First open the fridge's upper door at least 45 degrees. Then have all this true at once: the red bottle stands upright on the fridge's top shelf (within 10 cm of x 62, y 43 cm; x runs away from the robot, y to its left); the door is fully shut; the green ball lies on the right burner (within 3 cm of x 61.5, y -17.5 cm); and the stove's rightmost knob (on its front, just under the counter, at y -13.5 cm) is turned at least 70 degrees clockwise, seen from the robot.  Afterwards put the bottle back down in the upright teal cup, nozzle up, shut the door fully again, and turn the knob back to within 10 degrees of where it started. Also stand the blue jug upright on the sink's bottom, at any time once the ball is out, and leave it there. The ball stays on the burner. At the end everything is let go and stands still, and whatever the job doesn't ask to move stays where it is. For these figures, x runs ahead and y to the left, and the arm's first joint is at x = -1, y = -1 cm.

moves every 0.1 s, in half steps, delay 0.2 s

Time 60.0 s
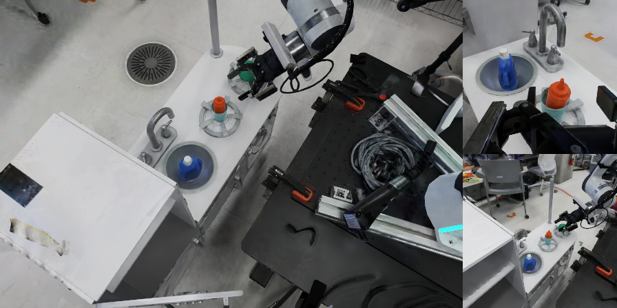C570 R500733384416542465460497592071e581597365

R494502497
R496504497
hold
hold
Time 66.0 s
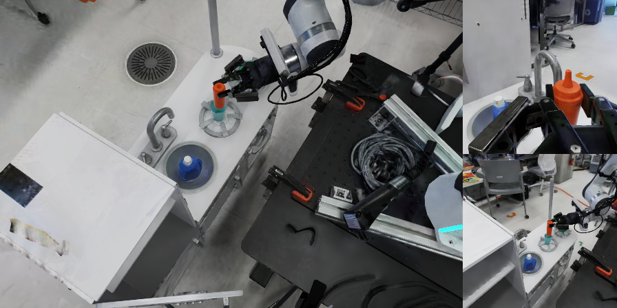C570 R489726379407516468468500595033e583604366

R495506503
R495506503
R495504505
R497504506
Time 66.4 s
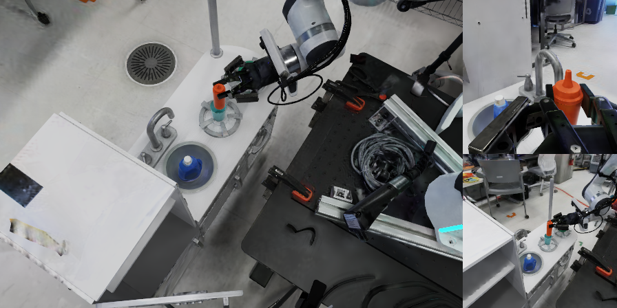C570 R489726378407517468468500595033e582604366

R497504504
R500506502
R500506500
R500504500
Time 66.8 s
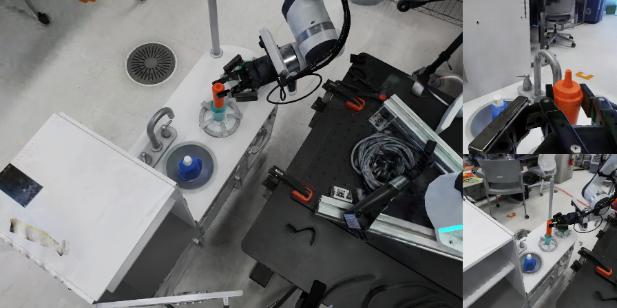C570 R488726379407517468468499595033e582604366

hold
hold
hold
hold
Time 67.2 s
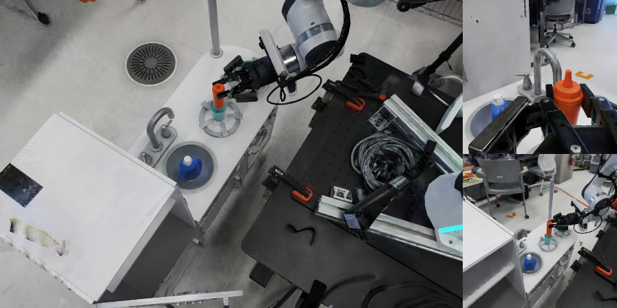C570 R488727379407517468468499595033e582605366

hold
R499480492
R499464484498496502490
R498430451498490500490
R497398418498482500490
R500374387498476500490
R505392404500478498490
R513390395502476498490
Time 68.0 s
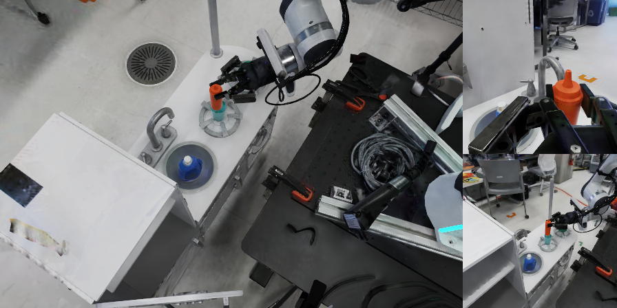C570 R487724376407516467466500594033e582602366

R518388385503474496490
R519378371502472498490
R520402398502478498490
R519400392503478496490
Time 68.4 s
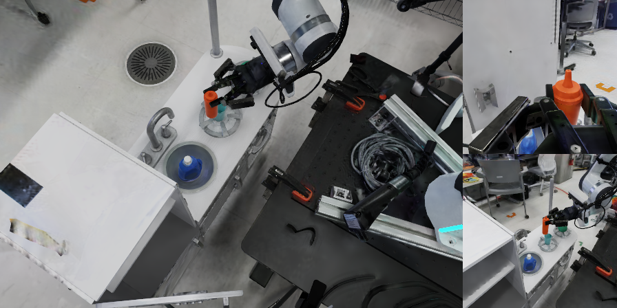C570 R484709362411515456456500590033e579588362

R523398384505478497490
R524410378503486496490
R524422378505494495490
R524436386507502495490
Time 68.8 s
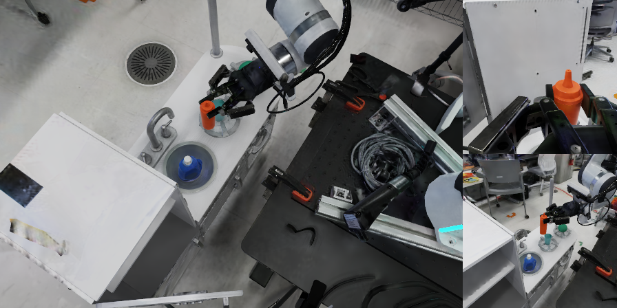C570 R483696347416515449448501585033e579576358

R526452413507504495490
R526458417507508495490
R524458417507510495490
R521456406507512495490
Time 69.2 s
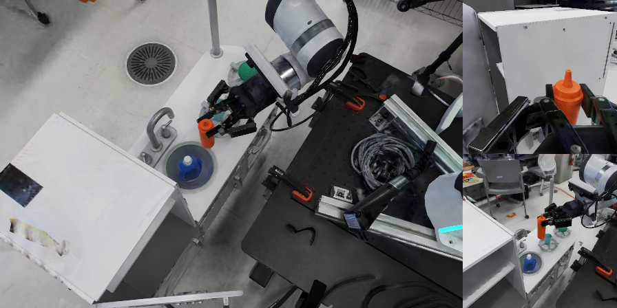C570 R484689333416515448448502585033e579566353

R521462418509510495490
R524460417509510495490
R522460416509510495490
R523456408509512495490
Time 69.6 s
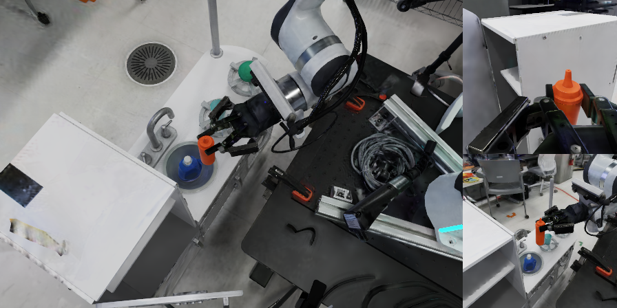C570 R484685321412516454454503589033e578561349

R523462423509508495490
R519464418509508493490
R513466417509508493490
R508468412509510493490
